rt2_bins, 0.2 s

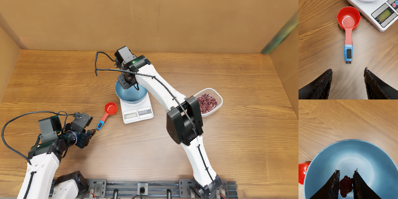R 455 81 128, 35 25 -90, 59 -81 0, 17. L 231 242 86, 55 -31 -77, -48 -88 0, 51. Camera 13 -18 799, 46 -1 -89, 0 -100 1

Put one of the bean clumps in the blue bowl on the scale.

0 129 132 108 131 125 130 220 128 128 128 128 128 128 120
